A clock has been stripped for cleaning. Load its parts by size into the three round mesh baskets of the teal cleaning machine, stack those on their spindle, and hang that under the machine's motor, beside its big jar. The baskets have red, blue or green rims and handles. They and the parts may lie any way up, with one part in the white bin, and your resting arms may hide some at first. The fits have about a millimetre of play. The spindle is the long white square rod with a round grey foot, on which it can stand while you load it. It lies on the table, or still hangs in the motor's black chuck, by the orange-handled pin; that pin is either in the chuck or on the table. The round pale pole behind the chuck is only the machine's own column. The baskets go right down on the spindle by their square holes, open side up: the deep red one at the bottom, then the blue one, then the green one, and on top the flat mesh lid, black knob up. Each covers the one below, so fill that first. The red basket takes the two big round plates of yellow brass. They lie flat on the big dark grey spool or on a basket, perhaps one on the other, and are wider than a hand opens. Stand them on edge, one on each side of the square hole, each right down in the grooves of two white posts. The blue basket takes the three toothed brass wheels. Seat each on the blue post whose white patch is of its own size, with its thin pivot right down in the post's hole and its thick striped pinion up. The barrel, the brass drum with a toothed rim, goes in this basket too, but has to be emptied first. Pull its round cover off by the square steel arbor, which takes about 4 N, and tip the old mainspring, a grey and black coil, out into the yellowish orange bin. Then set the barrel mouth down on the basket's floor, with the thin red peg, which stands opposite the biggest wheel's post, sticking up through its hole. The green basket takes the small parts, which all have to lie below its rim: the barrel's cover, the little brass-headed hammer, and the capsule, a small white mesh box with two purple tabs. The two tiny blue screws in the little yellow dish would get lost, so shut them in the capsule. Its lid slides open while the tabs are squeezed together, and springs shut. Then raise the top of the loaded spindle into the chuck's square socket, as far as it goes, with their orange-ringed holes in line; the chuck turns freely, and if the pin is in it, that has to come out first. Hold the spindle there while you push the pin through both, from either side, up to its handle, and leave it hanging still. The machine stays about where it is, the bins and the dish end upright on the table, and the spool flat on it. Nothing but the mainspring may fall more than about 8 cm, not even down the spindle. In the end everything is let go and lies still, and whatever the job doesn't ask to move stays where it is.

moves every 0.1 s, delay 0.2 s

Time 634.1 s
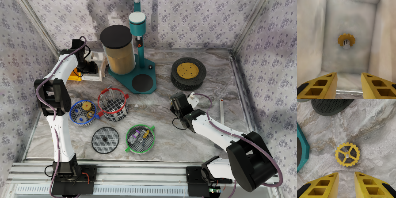C562 R531705349494577563571548448019 L412708407506594534600493500029

L496487517508501500500
L496489514506500500500
L498493509504500500500
L499497505
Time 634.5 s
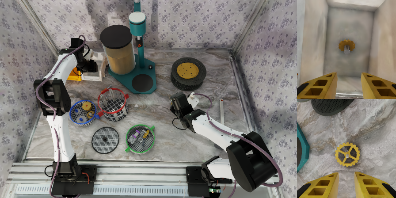C562 R531705349494577563571548448019 L412706410507592539600493499029

L500502501
L500503499
L501502499
hold
